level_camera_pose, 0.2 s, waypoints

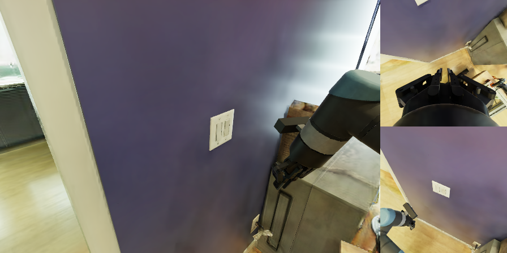R 238 354 394, -17 95 27, 95 8 31, 15. Camera 688, 0 44 90, 100 1 0
R560589349483595527595508531015

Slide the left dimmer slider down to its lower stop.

R554588361465578553590511542000
